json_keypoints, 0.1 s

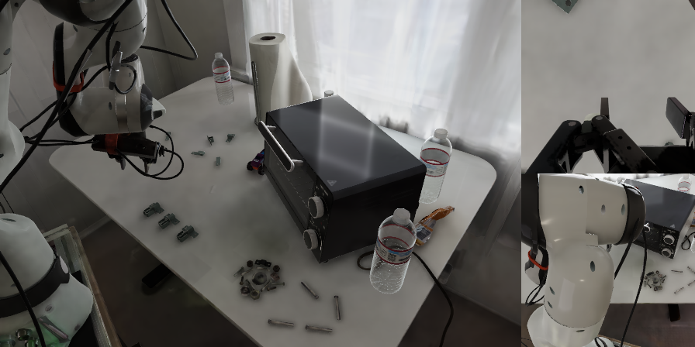R 251 345 69, -14 25 -96, -84 49 25, 60. Camera 190 -541 647, 35 70 -62, 86 -51 -9
{"arm": {"points": [268.0, 315.1, 183.9, 284.4, 325.6, 58.9, 217.4, 364.8, 79.1]}}

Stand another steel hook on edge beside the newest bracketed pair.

{"arm": {"points": [276.7, 342.7, 179.5, 289.5, 372.2, 57.2, 215.7, 391.8, 80.2]}}
